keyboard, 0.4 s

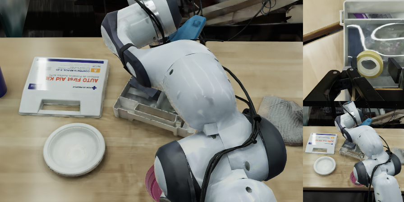R 65 868 785, 32 94 -14, -40 -1 -92, 52. Camera 900, -1 77 64, 100 1 0

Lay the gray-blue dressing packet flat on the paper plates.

> a3 r47 i6 q6 j8
